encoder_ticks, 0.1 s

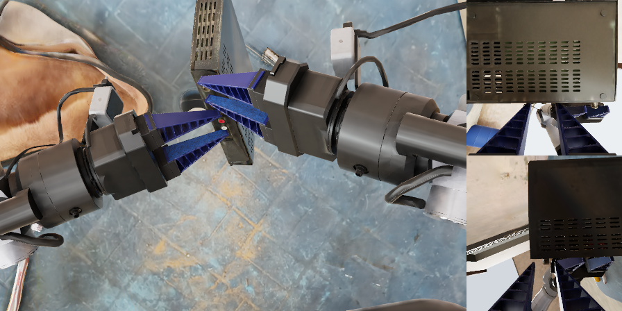R joints -31 -60 45 -125 -45 19 24, 388 2 282, 54 76 -36, -40 -15 -91, 30. L joints -50 46 -88 -65 28 -62 -50, 368 2 209, 23 -97 7, 38 15 91, 37. Camera 163 18 1051, 19 -3 -98, -17 -98 0
1698,1364,2557,625,1531,2262,2325,30,1480,2568,1051,1303,2372,1344,1476,37

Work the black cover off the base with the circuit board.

1698,1363,2555,625,1533,2267,2326,31,1479,2566,1051,1304,2371,1338,1476,0
